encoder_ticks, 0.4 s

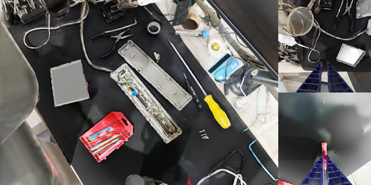R joints -35 -77 77 -136 -42 64 38, 140 -246 14, 1 -1 -100, -76 -65 0, 8. L joints -61 91 -66 -135 83 73 27, 237 270 154, 0 0 -100, 1 -100 0, 15. Camera 176 -200 951, 14 21 -97, 82 -57 0
1645,1175,2919,498,1572,2779,2481,8,1359,3084,1297,514,2992,2876,2350,15

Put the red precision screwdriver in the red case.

1626,1142,2902,446,1540,2800,2488,0,1359,3084,1297,514,2992,2876,2350,14
